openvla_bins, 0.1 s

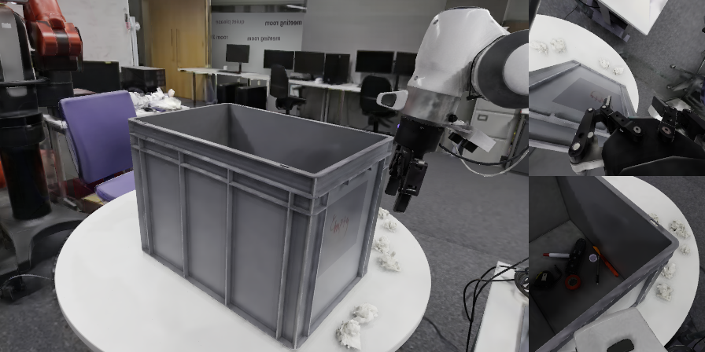R 247 52 671, -19 92 34, -17 31 -94, 87. Camera 649, 5 -93 -37

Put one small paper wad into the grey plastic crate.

129 137 133 128 138 130 255
